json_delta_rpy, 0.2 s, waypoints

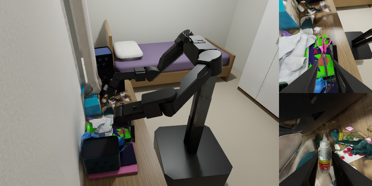R 639 -151 46, 46 -22 -86, -84 21 -50, 34. L 507 251 123, -6 -66 -75, -100 7 2, 40. Camera 496 1074 904, -9 -82 -56, -99 11 0

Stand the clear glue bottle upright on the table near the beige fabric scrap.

{"right": {"position": {"x": -4.4, "y": 1.3, "z": 7.0}, "rotation": {"roll": -0.9, "pitch": -0.2, "yaw": 0.4}, "grip": 0.23}, "left": {"position": {"x": 0.0, "y": -0.1, "z": -0.1}, "rotation": {"roll": 0.0, "pitch": 0.1, "yaw": 0.0}, "grip": 0.41}}
